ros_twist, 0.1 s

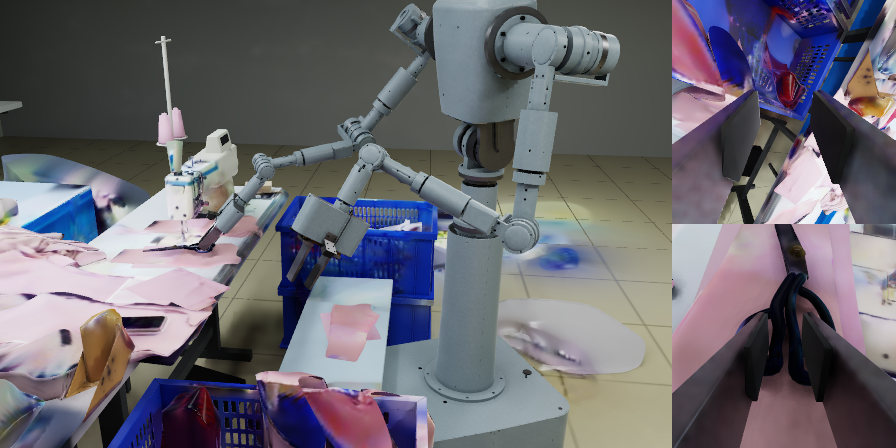R 711 -371 346, 66 -10 -75, -15 -99 0, 26. L 551 298 504, 53 6 -85, 84 9 53, 40. Base. Head -30 52. Camera 826 1523 1088, -26 -90 -34, -96 28 0

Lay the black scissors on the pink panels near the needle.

right_twist: {linear: {x: -0.002, y: 0.002, z: -0.012}, angular: {x: 0.00, y: 0.00, z: 0.00}}
right_gripper: {position: 0.000}
left_twist: {linear: {x: 0.000, y: 0.000, z: 0.000}, angular: {x: 0.00, y: 0.00, z: 0.00}}
left_gripper: {position: 0.040}
cmd_vel: {linear: {x: 0.000, y: 0.000}, angular: {z: 0.00}}
head: {pan: 0.00, tilt: 0.00}
